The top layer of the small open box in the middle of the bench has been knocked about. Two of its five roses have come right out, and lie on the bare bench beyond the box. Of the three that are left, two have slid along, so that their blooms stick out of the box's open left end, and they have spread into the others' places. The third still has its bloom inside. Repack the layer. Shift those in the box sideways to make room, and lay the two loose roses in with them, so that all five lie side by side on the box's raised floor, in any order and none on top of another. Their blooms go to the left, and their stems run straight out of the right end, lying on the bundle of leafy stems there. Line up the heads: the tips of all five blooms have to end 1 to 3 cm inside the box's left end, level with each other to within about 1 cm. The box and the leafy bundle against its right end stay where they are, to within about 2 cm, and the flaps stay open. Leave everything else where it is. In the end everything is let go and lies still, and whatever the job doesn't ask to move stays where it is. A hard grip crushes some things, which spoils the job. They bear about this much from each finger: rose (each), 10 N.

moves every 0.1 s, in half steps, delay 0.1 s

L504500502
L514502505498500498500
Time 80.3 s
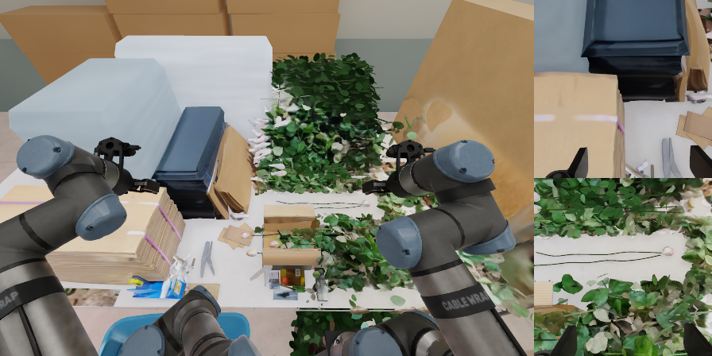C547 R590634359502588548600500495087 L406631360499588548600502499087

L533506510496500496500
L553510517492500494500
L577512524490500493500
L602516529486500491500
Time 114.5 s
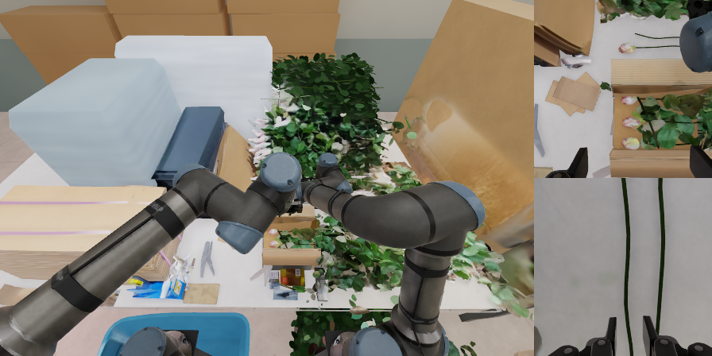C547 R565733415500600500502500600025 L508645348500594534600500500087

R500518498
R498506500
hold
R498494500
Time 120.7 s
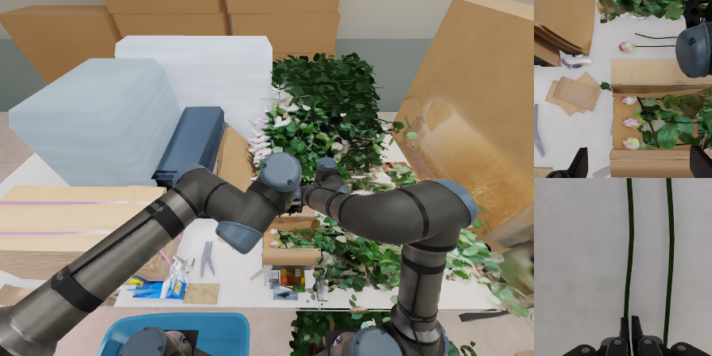C547 R565736415500600500503500600006 L508645348500594534600500500087

hold
hold
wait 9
R500502500500500500514
R500502500500500500506
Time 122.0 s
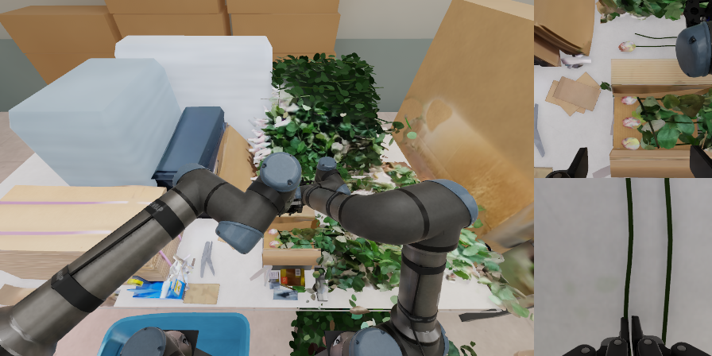C547 R565735415500600500503500600006 L508645348500594534600500500087

R500502498500500500506
R500502498500500500506
R500502498500500500495
hold
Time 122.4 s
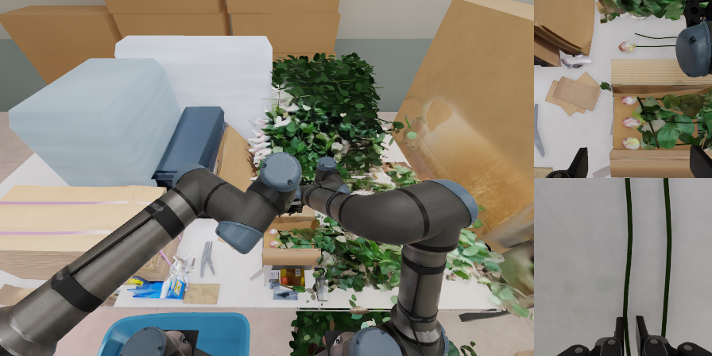C547 R564735415500600500503500600012 L508645348500594534600500500087

hold
hold
R502502496
hold
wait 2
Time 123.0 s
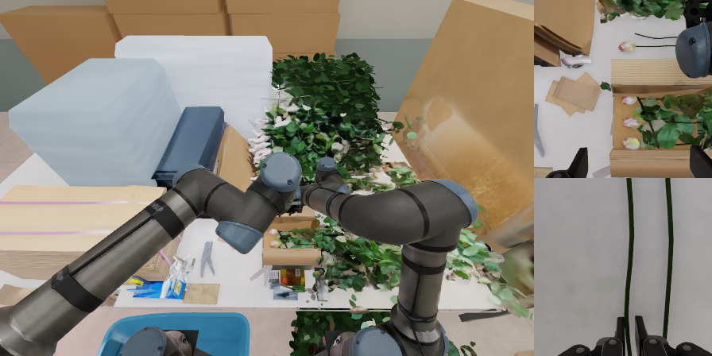C547 R565736415500600500503500600012 L508645348500594534600500500087

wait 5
R500500502500500500493
R500500502500500500493
R500500502500500500493
hold
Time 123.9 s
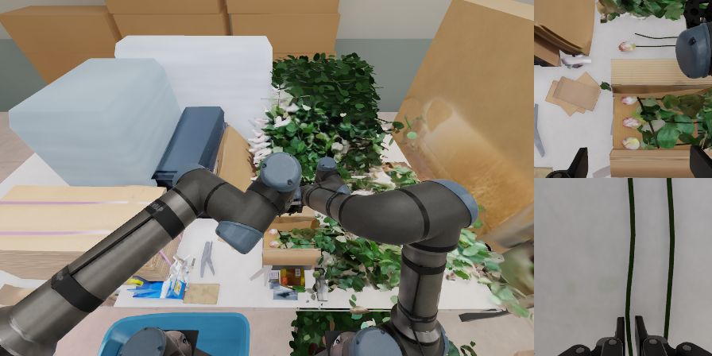C547 R565736415500600500503500600006 L508645348500594534600500500087

hold
hold
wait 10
R500500500500500500514
R500500500500500500507
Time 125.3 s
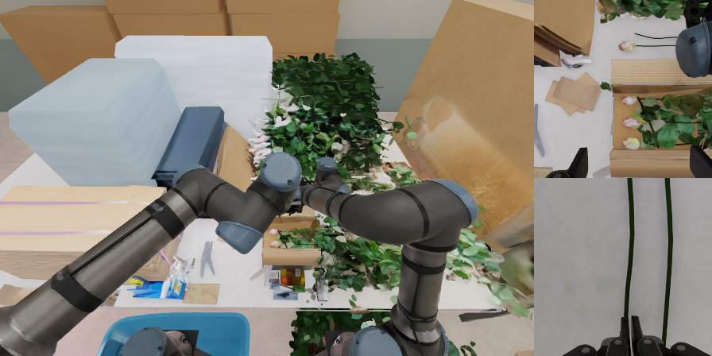C547 R565736415500600500503500600005 L508645348500594534600500500087

R500500500500500500507
R500500500500500500507
R500500500500500500495
hold
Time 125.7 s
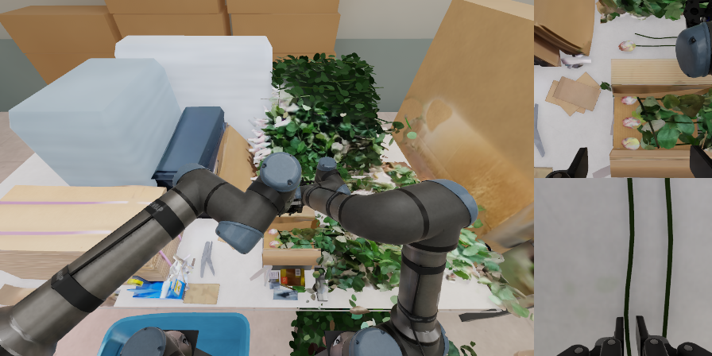C547 R565736415500600500503500600012 L508645348500594534600500500087

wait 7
R500502500
R500504500
hold
hold
hold
hold
hold
R500502498500500500493
R500500498500500500493
R500500498500500500493
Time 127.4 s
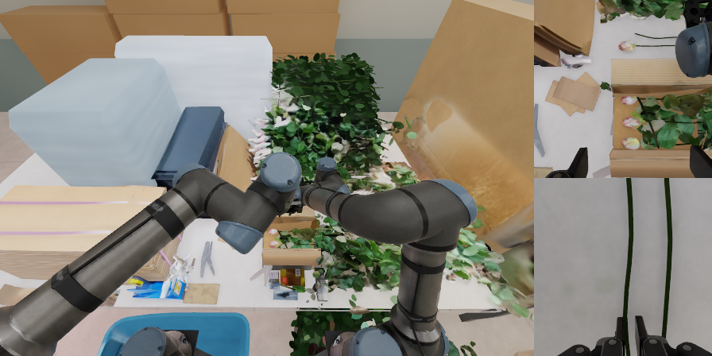C547 R564736415500600500503500600012 L508645348500594534600500500087

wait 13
R500502500
R500504500
hold
hold
hold
hold
hold
hold
hold
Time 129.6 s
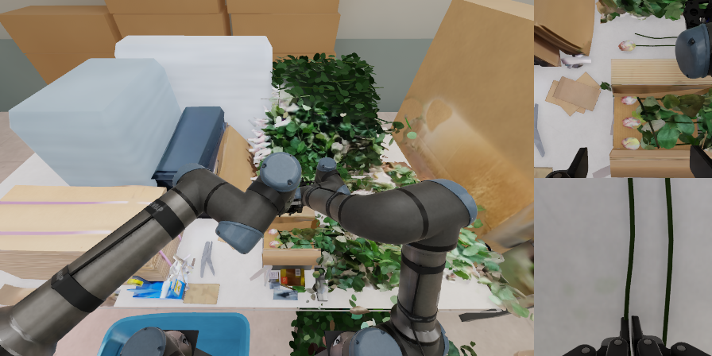C547 R564736415500600500503500600005 L508645348500594534600500500087

hold
hold
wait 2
R500498500500500500514
R500498500500500500507
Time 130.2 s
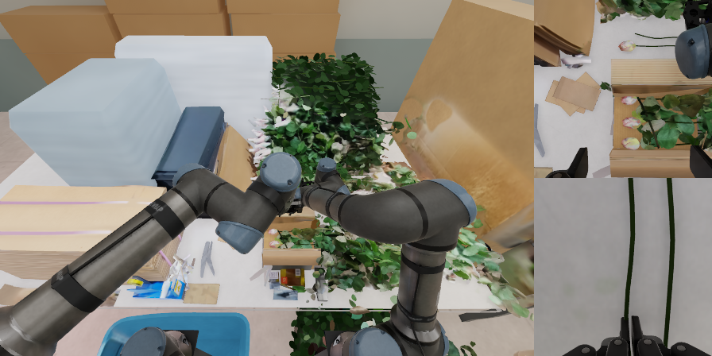C547 R565737415500600500503500600005 L508645348500594534600500500087

R500498500500500500507
R500498500500500500507
R500498502500500500495
hold
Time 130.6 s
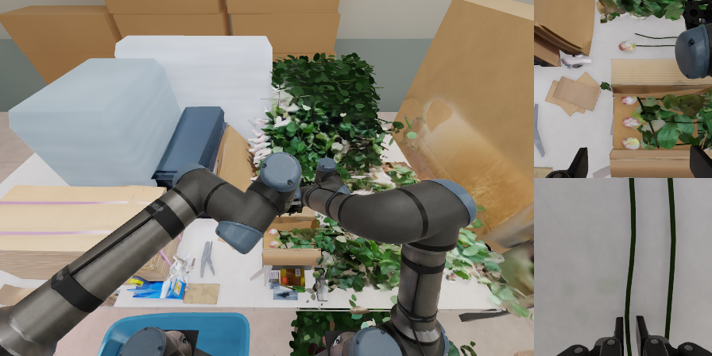C547 R565737415500600500503500600012 L508645348500594534600500500087

hold
hold
hold
hold
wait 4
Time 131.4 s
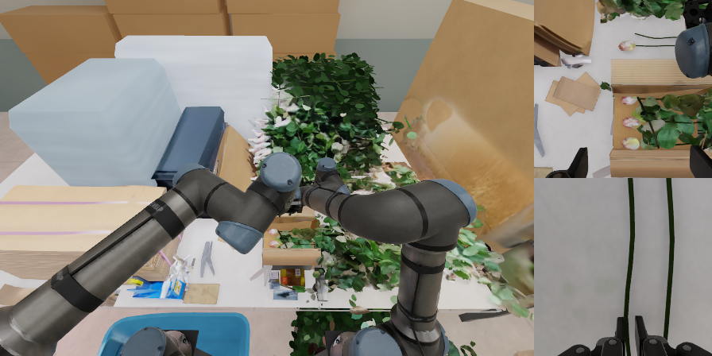C547 R564736415500600500503500600012 L508645348500594534600500500087

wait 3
R500502498500500500514
R500502498500500500514
R500502498500500500514
R500502498500500500513
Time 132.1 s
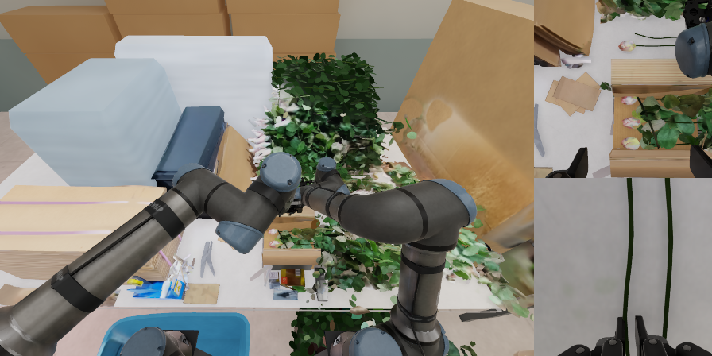C547 R564736415500600500503500600023 L508645348500594534600500500087

hold
hold
R502502496
hold
hold
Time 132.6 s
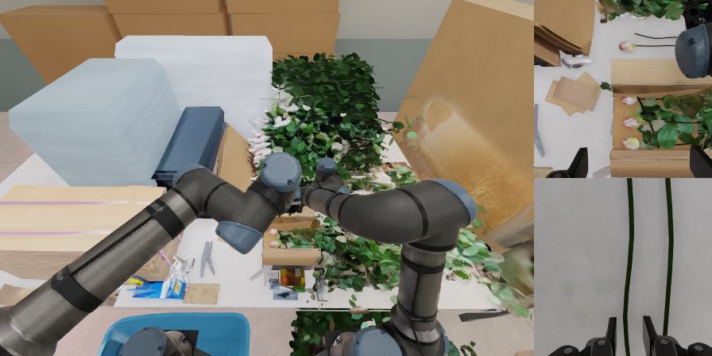C547 R565737415500600500503500600025 L508645348500594534600500500087

hold
hold
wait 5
R500500502500500500480
R498500502500500500480
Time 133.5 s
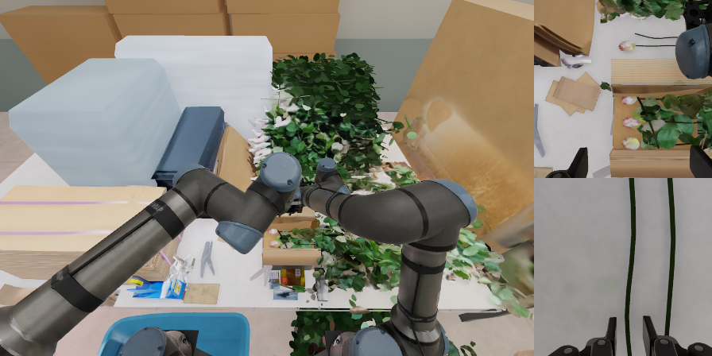C547 R565737415500600500503500600025 L508645348500594534600500500087

R498500502500500500480
hold
R498500502500500500493
hold
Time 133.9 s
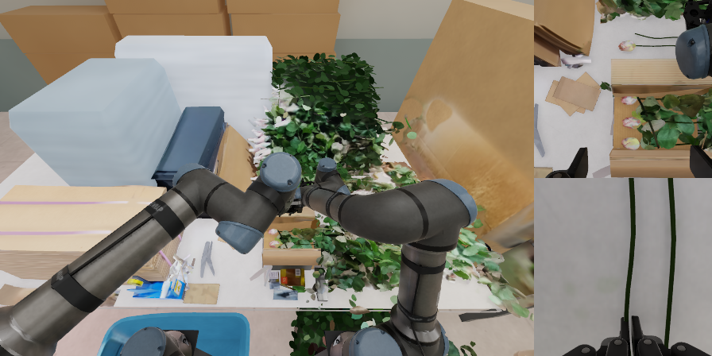C547 R565737415500600500503500600005 L508645348500594534600500500087

hold
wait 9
R502500498500500500514
R502500498500500500507
R502500498500500500507
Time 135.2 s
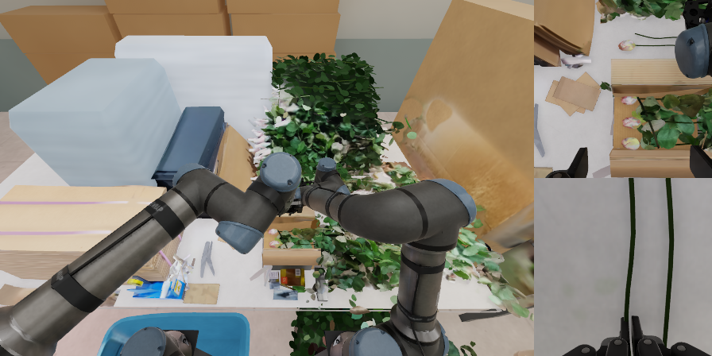C547 R564737415500600500503500600005 L508645348500594534600500500087

R502500498500500500507
R500500498500500500495
hold
hold
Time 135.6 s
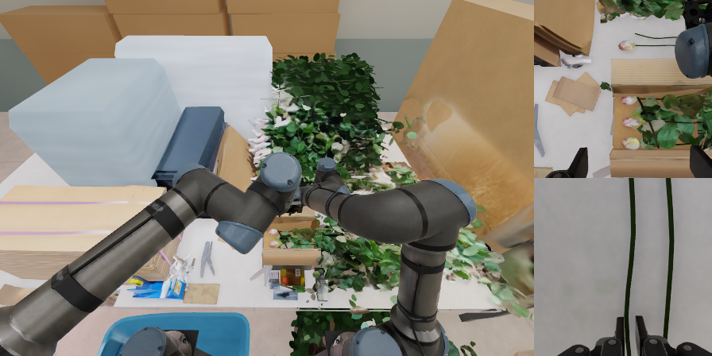C547 R564737415500600500503500600012 L508645348500594534600500500087

hold
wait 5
R500500502500500500515
R500500502500500500515
R500500502500500500515
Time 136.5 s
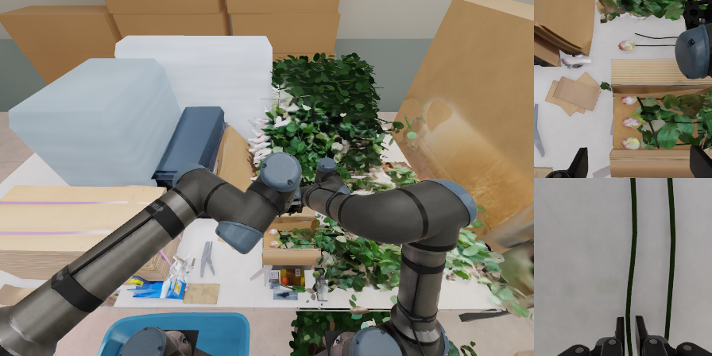C547 R565737415500600500503500600012 L508645348500594534600500500087

R500500502500500500515
hold
hold
hold
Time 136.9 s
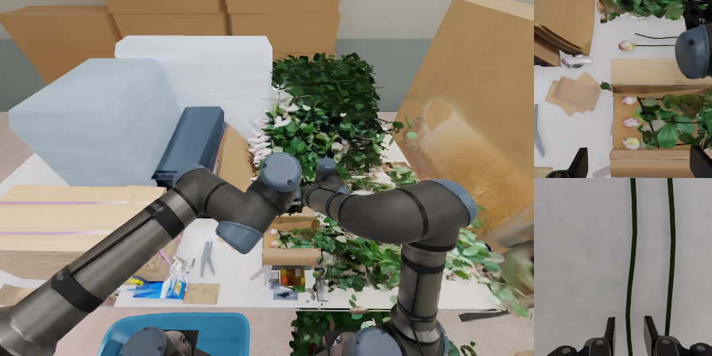C547 R564737415500600500503500600027 L508645348500594534600500500087

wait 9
R500500498500500500477
R500500498500500500477
R500500498500500500477
hold
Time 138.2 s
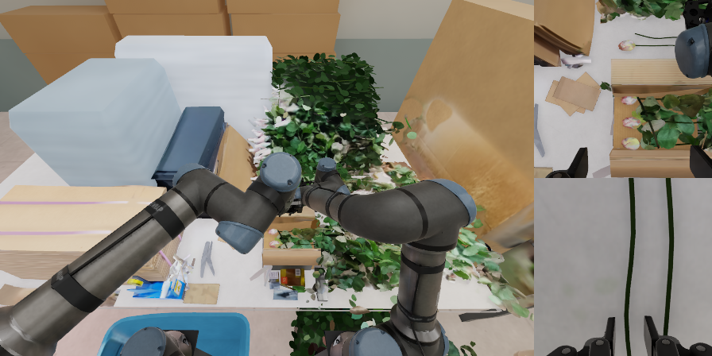C547 R564737415500600500503500600014 L508645348500594534600500500087

R500500498500500500491
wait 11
R500474500
R500448498
R502404490
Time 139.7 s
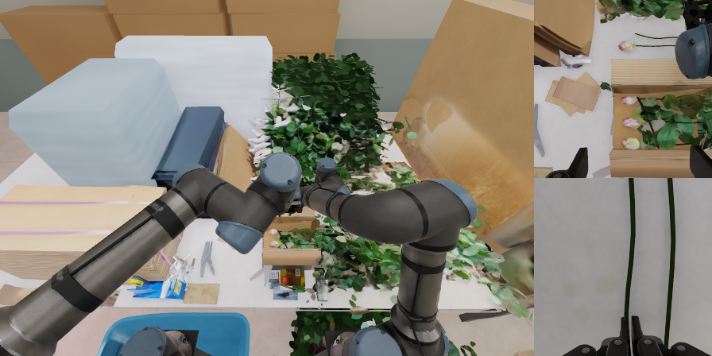C547 R565736414500600500503500600005 L508645348500594534600500500087

R501366486
R501338470
R502324458
R502360462
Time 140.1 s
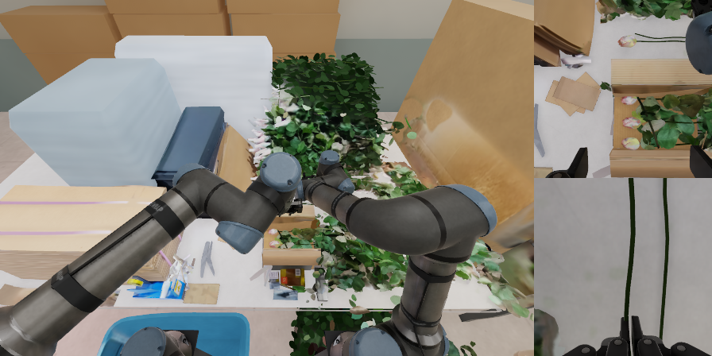C547 R565720412500600500503500600005 L508645348500594534600500500087

R504358454
R505354448
R505344434
R504334422
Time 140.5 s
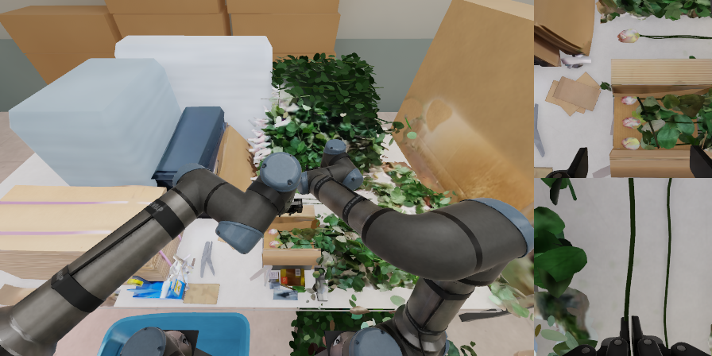C547 R565703406500600500503500600005 L508645348500594534600500500087

R503370438
R504372424
R504374412
R503374390
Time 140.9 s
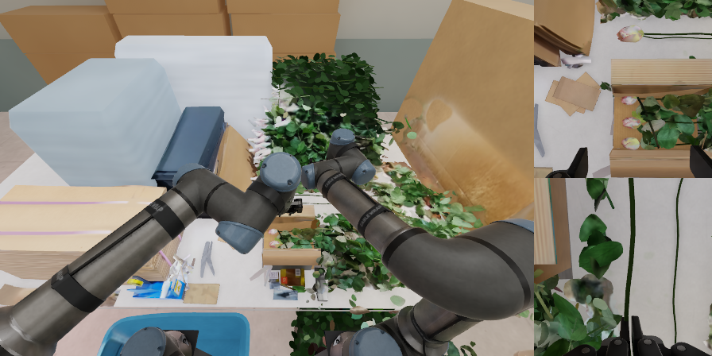C547 R566687397500600500503500600005 L508645348500594534600500500087

R504372370
R503406394
R504414384
R504416378
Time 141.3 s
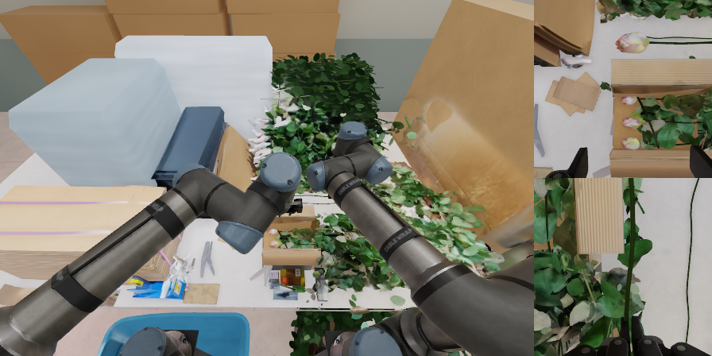C547 R566672383500600500503500600005 L508645348500594534600500500087

R502422380
R502426386
R502448416
R501466444
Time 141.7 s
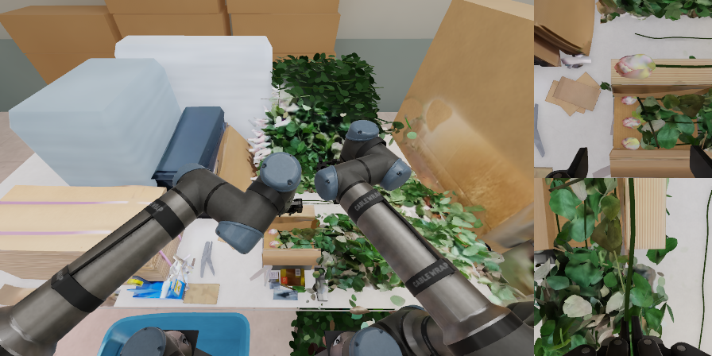C547 R566663370500600500503500600005 L508645348500594534600500500087

R502482468
R501492484
R502498492
R500500496
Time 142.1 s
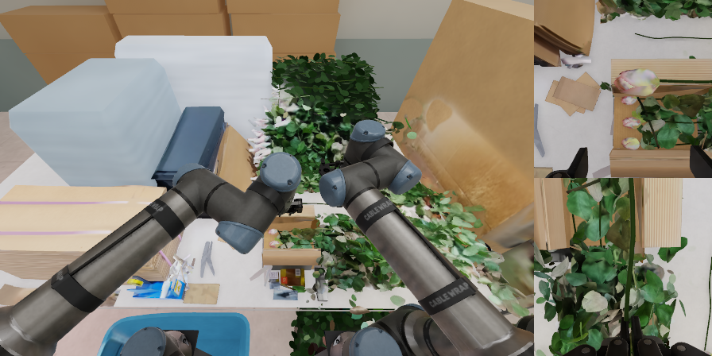C547 R566660366500600500503500600005 L508645348500594534600500500087

hold
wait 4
R500514500
R498550492
R495600482
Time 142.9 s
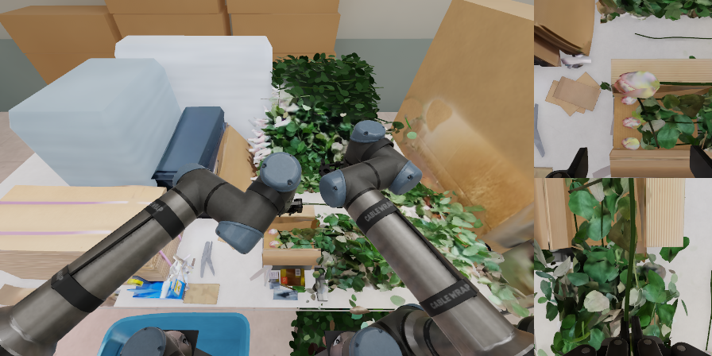C547 R566662365500600500503500600005 L508645348500594534600500500087

R492652466
R495694446
R500720428
R508724414
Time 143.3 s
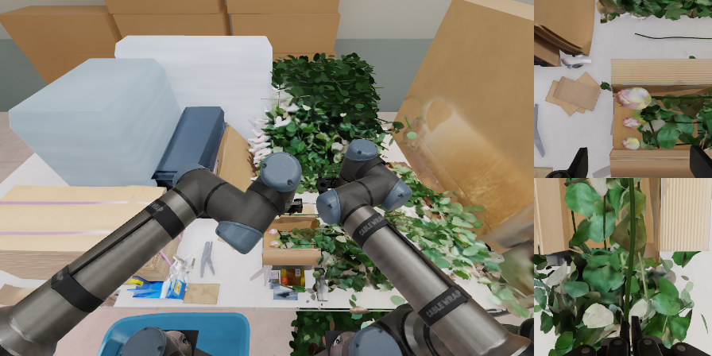C547 R565680361500600500503500600005 L508645348500594534600500500087

R512702411
R514658425
R511606447
R506562468
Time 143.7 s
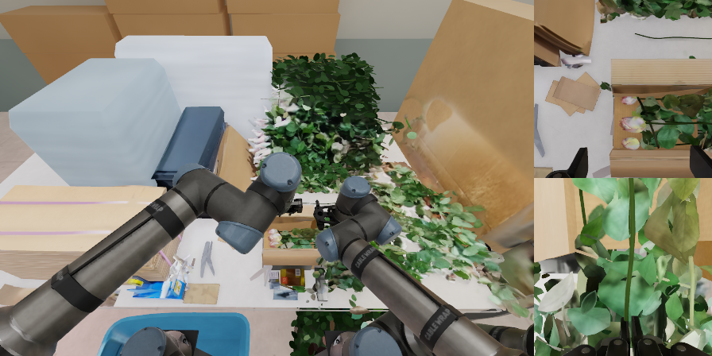C547 R567703351500600500503500600005 L508645348500594534600500500087

R503532484
R502514492
R500506496
hold
